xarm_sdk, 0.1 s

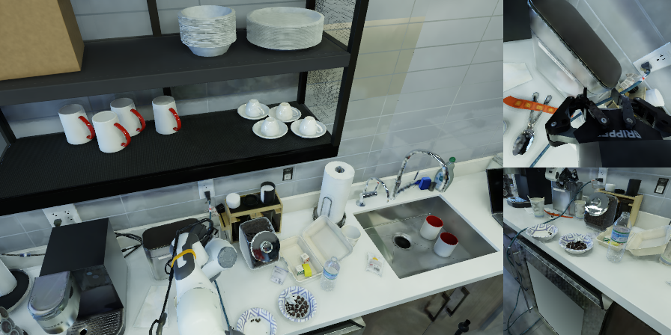R 831 -7 193, 76 20 -62, 58 -65 50, 60. Camera -65 18 1287, 75 -20 -63, -26 -97 0
arm.set_servo_cartesian([831.3, -6.5, 192.7, 141.5, -37.2, 67.3])
arm.set_gripper_position(581)

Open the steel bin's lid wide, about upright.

arm.set_servo_cartesian([878.1, 1.9, 186.6, 140.4, -36.9, 67.6])
arm.set_gripper_position(575)
